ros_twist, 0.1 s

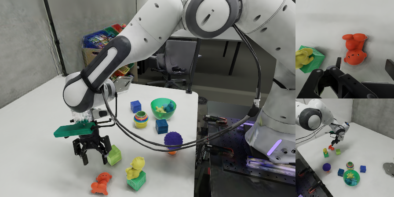R 619 213 85, -29 38 -88, 96 11 -26, 82. Camera 326 550 640, 21 -81 -54, -97 -26 0

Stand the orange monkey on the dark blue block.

twist: {linear: {x: -0.003, y: 0.001, z: -0.006}, angular: {x: -0.01, y: -0.02, z: 0.02}}
gripper: {position: 0.082}
